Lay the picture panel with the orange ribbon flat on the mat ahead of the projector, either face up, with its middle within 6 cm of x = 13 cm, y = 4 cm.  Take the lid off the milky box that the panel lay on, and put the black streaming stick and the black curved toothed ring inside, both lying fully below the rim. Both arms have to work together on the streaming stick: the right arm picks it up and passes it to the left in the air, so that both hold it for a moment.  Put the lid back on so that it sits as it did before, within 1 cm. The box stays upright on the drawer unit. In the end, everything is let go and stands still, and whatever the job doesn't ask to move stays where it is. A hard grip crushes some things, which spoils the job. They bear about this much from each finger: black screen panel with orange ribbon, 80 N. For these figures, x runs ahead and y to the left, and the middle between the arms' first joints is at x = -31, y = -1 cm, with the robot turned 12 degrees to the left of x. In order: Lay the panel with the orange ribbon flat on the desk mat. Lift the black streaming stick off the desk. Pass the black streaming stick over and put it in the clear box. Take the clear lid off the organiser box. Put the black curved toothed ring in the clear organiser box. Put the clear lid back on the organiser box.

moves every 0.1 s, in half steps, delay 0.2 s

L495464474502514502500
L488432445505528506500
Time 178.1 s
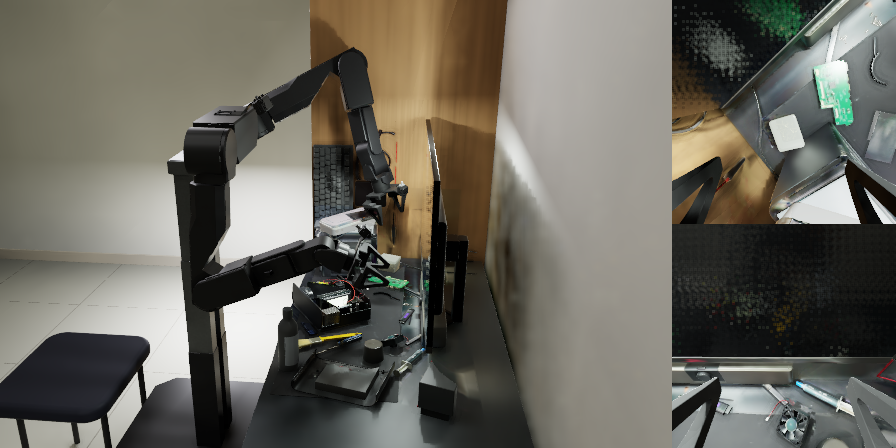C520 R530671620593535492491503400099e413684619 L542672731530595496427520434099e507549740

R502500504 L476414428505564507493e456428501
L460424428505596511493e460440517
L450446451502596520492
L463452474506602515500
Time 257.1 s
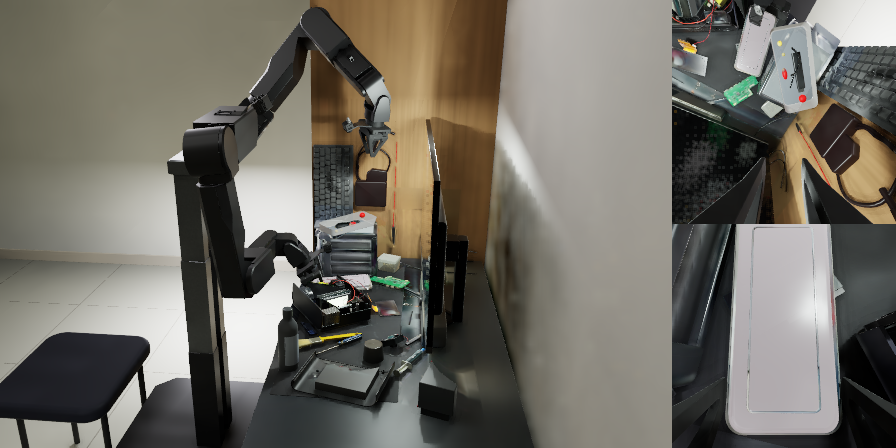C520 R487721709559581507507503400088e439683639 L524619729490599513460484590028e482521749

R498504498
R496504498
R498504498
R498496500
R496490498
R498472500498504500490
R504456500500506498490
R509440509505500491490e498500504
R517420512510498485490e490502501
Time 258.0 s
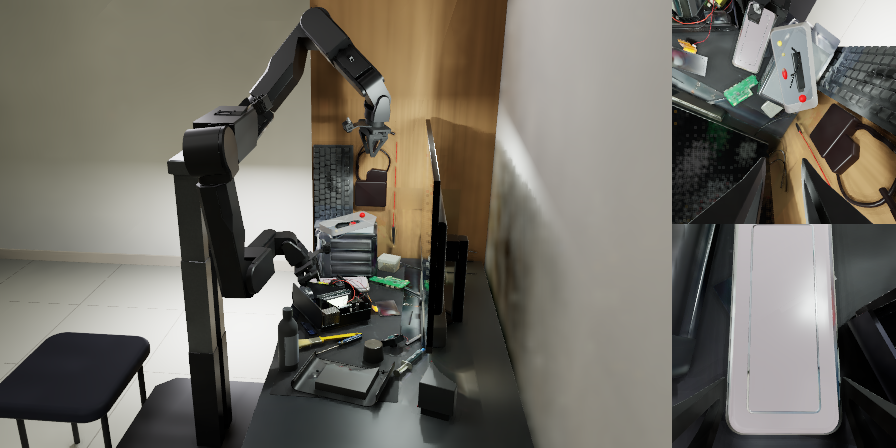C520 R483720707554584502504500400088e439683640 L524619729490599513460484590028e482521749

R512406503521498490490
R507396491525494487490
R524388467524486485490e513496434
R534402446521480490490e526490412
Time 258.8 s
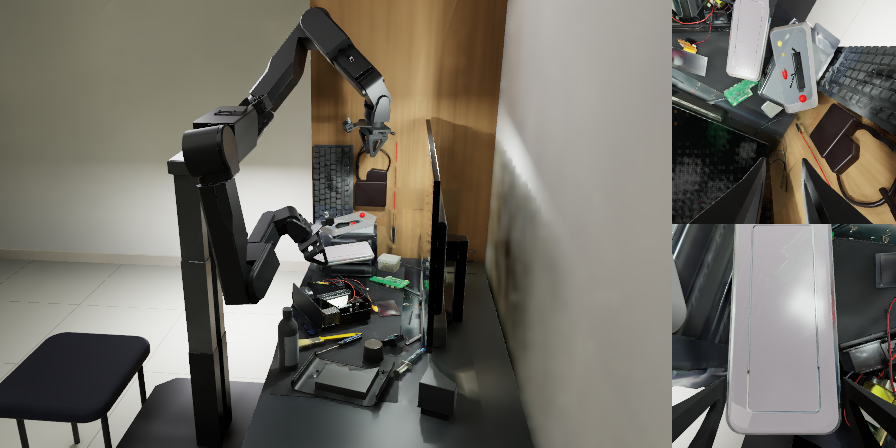C520 R490690703552578534526524406088e446679623 L524619729490599513460484590028e482521749

R554414482510466501490
R555414502506466499490
R537428538498470496490
R529440563493478489490
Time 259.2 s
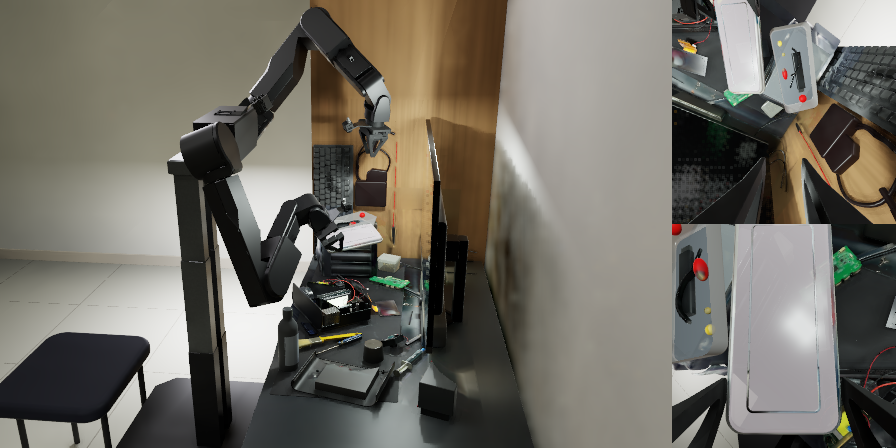C520 R497677701533578553548534419088e461671615 L524619729490599513460484590028e482521749

R503454596490482485490e600446583
R485468600484490482490e600436597
R479482583479492478490
R477488577484496480490
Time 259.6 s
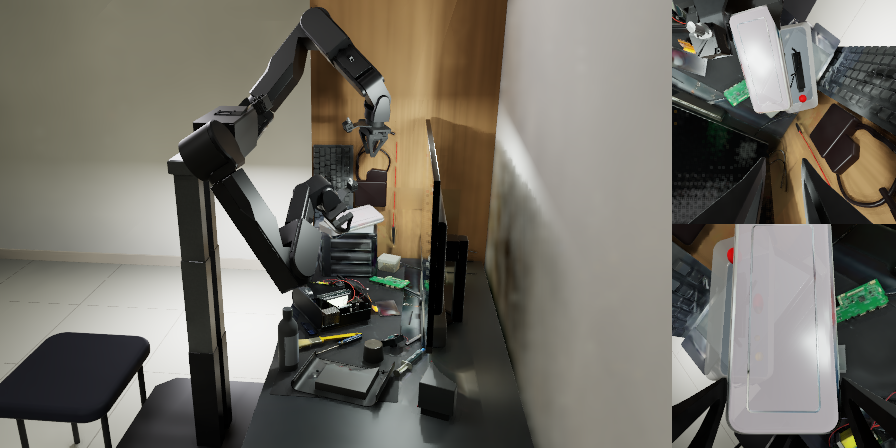C520 R499668716533580550558525422088e476662625 L524619729490599513460484590028e482521749

R480500557484502482490e549446581
R487500544486502483490e552438569
R497498525488498483490
R498502514495500489490
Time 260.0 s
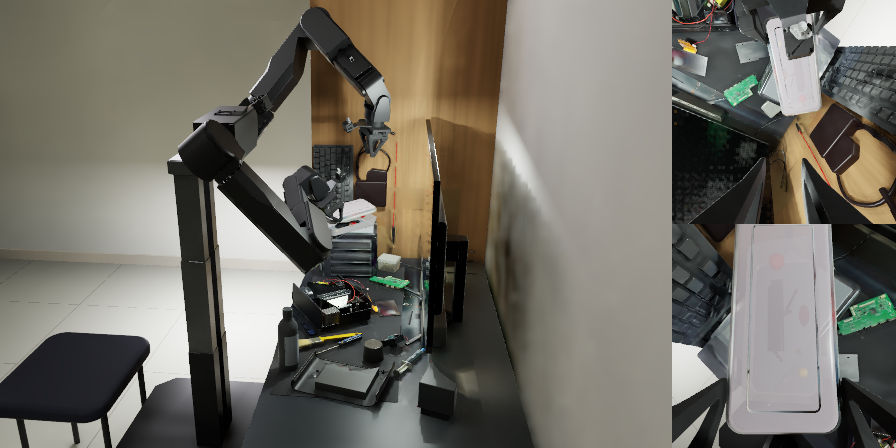C520 R494668728542581541559511420088e485655641 L524619729490599513460484590028e482521749

R500510504497500492490e519474512
R502514502e519474504
R506502499497498492490
R504496498
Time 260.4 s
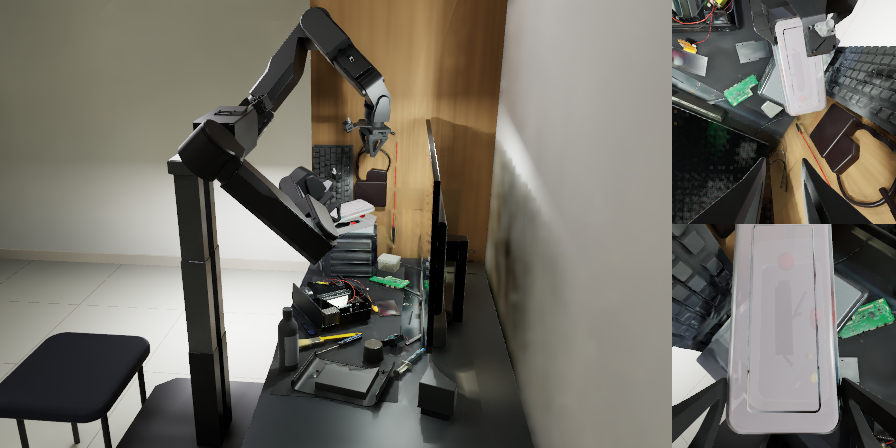C520 R493670730544581540559507419088e489650646 L524619729490599513460484590028e482521749

R504494500
R504492500
R504492500
R506492499
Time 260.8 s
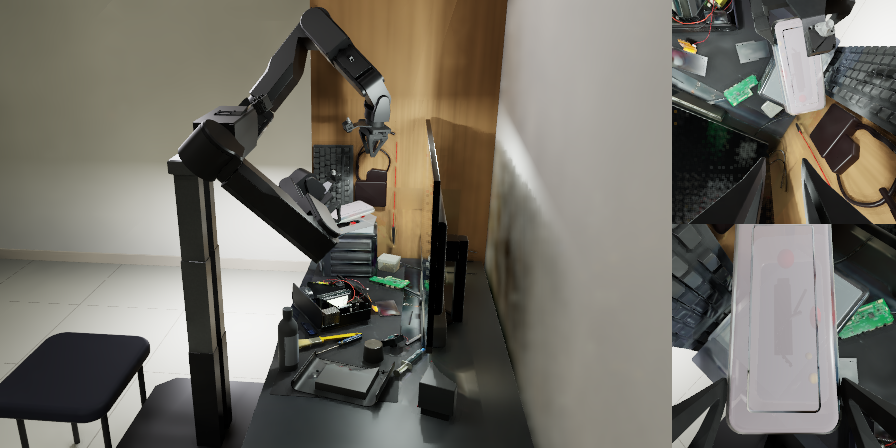C520 R493670730544581539558507419088e490649646 L524619729490599513460484590028e482521749

R504494502
R500496500
hold
hold
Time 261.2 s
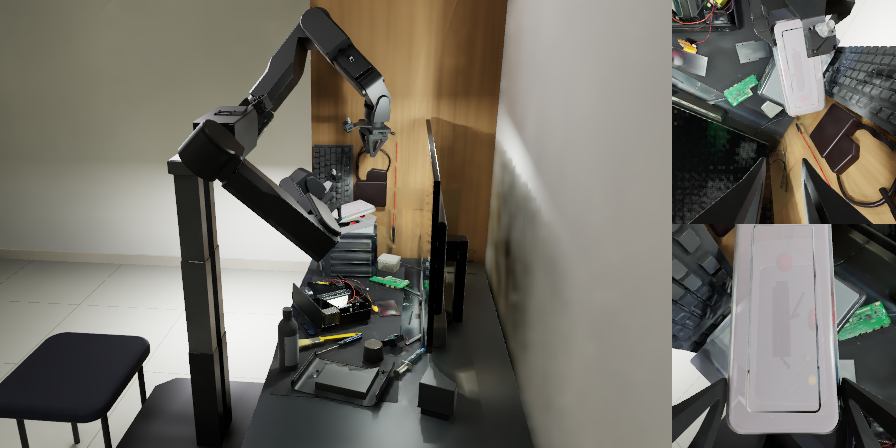C520 R494670730545580539558506419088e490648646 L524619729490599513460484590028e482521749

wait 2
R502502500498500502490
R504504498496500504490
R506506499
R504512500e510484503
R504522498e506490501
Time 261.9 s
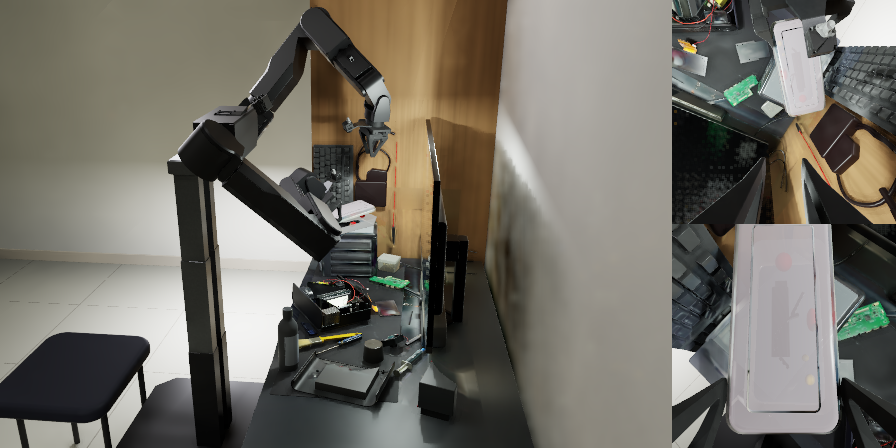C520 R494670730545581538559505420088e491647646 L524619729490599513460484590028e482521749

R504522498
R500528496
R499532494
R497530490497504506490
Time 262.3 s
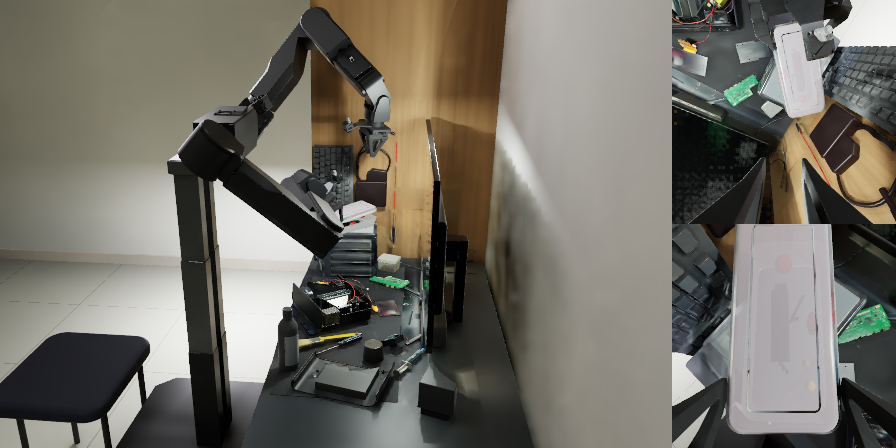C520 R495671731546579539559505419088e492646646 L524619729490599513460484590028e482521749

R499522490496504504490
R501516492
R499516490
R501516490
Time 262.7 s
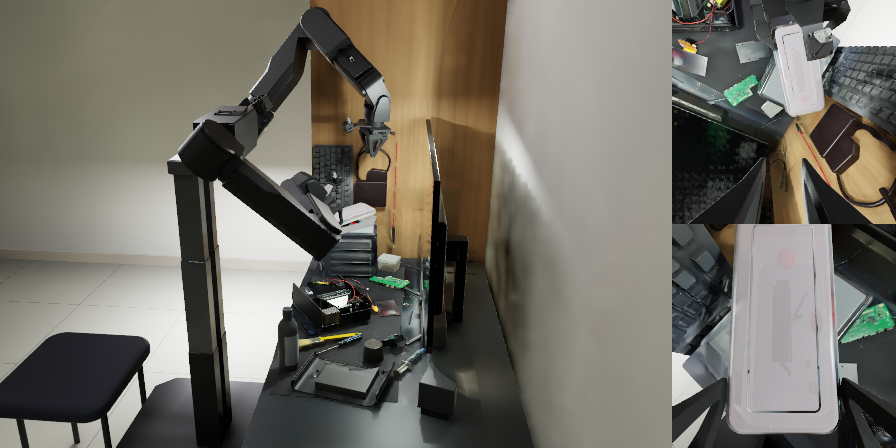C520 R495673731546580539559505419088e491647646 L524619729490599513460484590028e482521749

R501516490
R499512492
R501510492
R503506494
R501506494
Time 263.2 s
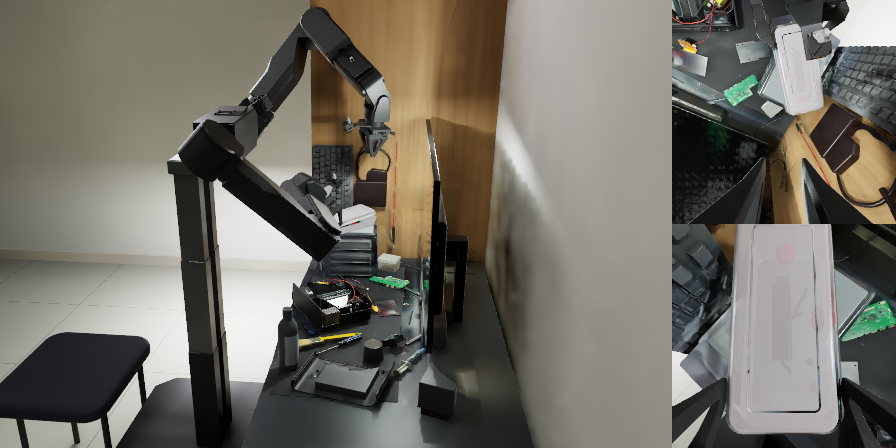C520 R495674731545580539559506419088e490648646 L524619729490599513460484590028e482521749

hold
hold
R500504498
R500508498
R500508498500500502514
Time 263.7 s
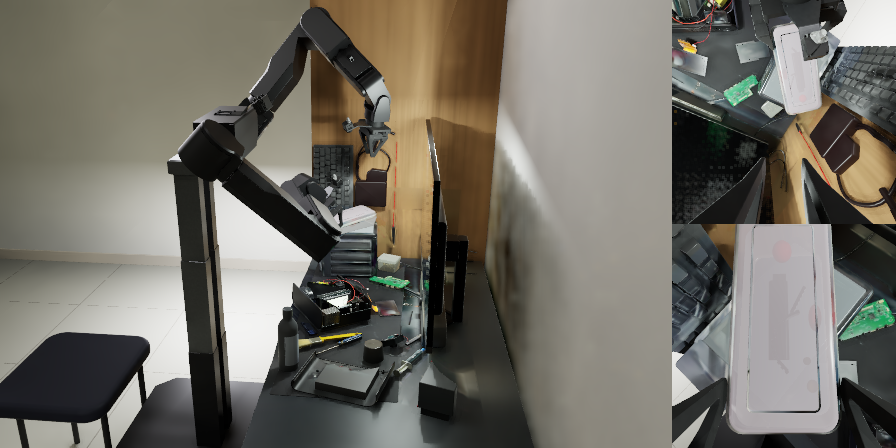C520 R495675730545580538558506419088e490648645 L524619729490599513460484590028e482521749

R500506498500500502513
R500502498500500502510
R502496502
R502496504
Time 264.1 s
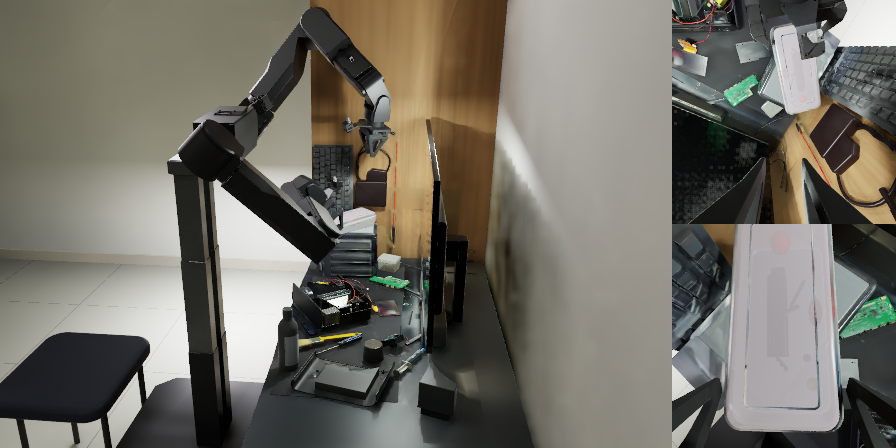C520 R494676730545581538558506419099e490649645 L524619729490599513460484590028e482521749

R502496504
R502496502e507492505
R502488502e511482509
R502476504
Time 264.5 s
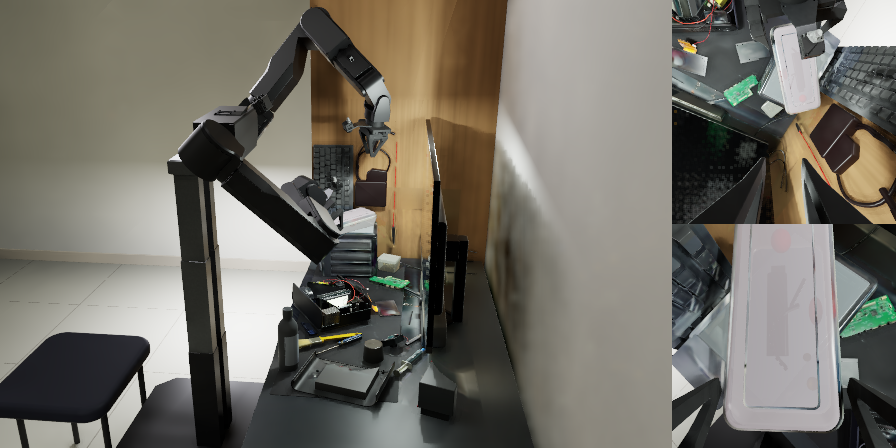C520 R494677730543582538558506419099e490648644 L524619729490599513460484590028e482521749

R503458506
R497448508
R489436505510492483500
R482432500516486468500
